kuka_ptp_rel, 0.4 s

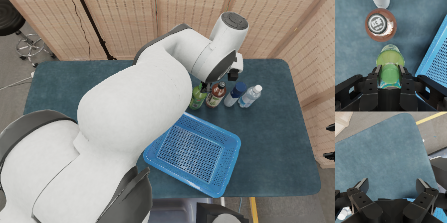R joints -25 -26 -8 -143 -4 118 32, 336 -477 298, 0 0 -100, -95 30 0, 85. L joints -37 24 4 -99 1 122 11, 551 -102 198, 0 4 -100, -100 -1 0, 28. Camera 178 14 850, 36 3 -93, 10 -100 1

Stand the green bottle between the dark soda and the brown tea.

R: GRIP(85.0)
L: PTP_REL {A1 0.10, A2 0.86, A3 -0.12, A4 0.04, A5 0.13, A6 0.58, A7 -0.14}
L: GRIP(0.2)
